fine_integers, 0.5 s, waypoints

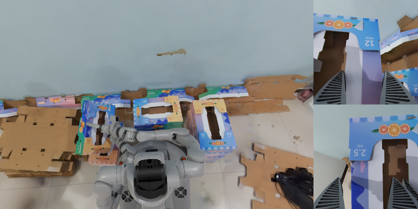R 405 400 576, 42 83 -36, 25 -49 -83, 119. L 440 342 430, 76 58 -30, 20 -65 -74, 95. Camera -142 -30 1746, 50 -2 -86, -7 -100 -1
40456,39999,57623,-19939,16,-6138,11868,44030,34155,43001,-20132,2326,-10758,9463

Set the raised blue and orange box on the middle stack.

41733,43103,56404,-19938,-40,-6105,11956,44034,34179,42988,-20145,2322,-10754,8854
